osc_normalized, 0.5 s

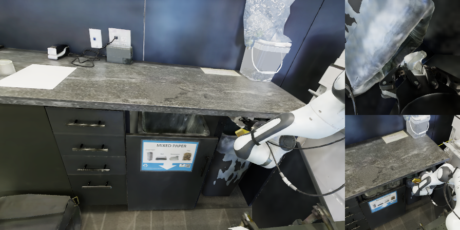R 743 -136 -150, 91 -7 -40, 34 67 65, 43. Camera 11 394 344, 83 -14 -54, -9 -99 12

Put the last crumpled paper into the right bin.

[0.018, 0.006, 0.000, -0.008, -0.012, 0.005, -1.00]
